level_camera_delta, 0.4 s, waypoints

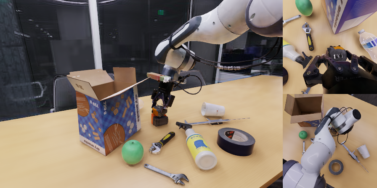R 78 319 724, -34 92 -21, -54 -1 84, 74. Camera 400, -1 30 95, 100 2 0

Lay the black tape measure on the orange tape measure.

R499501502500500500459
